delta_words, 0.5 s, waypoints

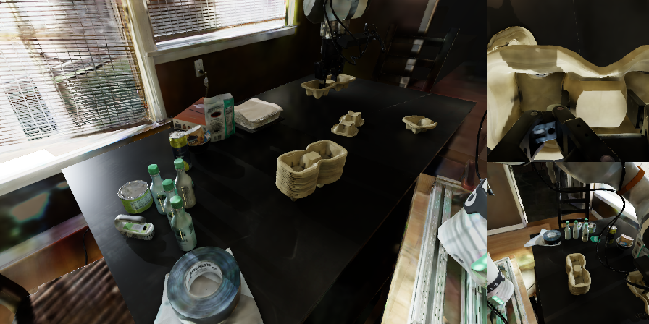R 309 308 906, 4 100 -4, -83 1 -56, 57. Camera 540, -2 58 81, 100 4 0

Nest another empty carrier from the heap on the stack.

R left 76 down 1 near 209 tipaway 1 cw 3 tipleft 1 close 40
